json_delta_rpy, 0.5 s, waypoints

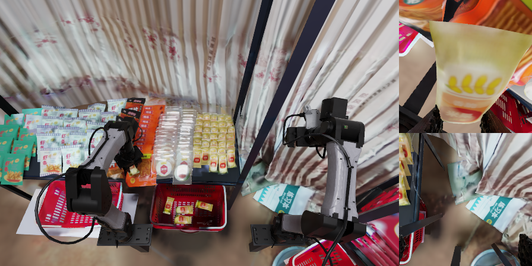R 273 -349 752, 46 1 -89, 1 -100 -1, 94. L 241 299 560, -13 4 -99, 62 -78 -11, 32. Camera -154 32 1415, 56 -2 -83, 0 -100 2

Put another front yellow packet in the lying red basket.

{"right": {"position": {"x": -0.1, "y": 0.2, "z": 0.2}}, "left": {"position": {"x": -63.5, "y": 157.6, "z": -34.1}, "rotation": {"roll": 0.6, "pitch": 4.6, "yaw": 35.2}, "grip": 0.30}}
